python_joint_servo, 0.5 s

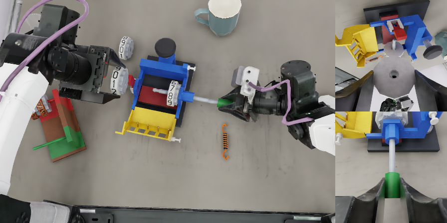R joints 20 91 38 20 -51 -29, 299 -63 81, 21 92 -34, 98 -22 1, 22. L joints -10 88 84 -70 11 -91, 311 182 196, 23 -23 -95, 95 -16 27, 62. Camera 14 6 891, 31 8 -95, 3 -100 -7
right.servo_j([0.354, 1.593, 0.655, 0.353, -0.898, -0.513])
right.gripper.move(0.022)
left.servo_j([-0.175, 1.538, 1.472, -1.224, 0.189, -1.587])
left.gripper.move(0.062)

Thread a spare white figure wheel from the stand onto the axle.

right.gripper.move(0.018)
left.servo_j([-0.256, 1.641, 1.529, -1.132, 0.199, -1.623])
left.gripper.move(0.051)
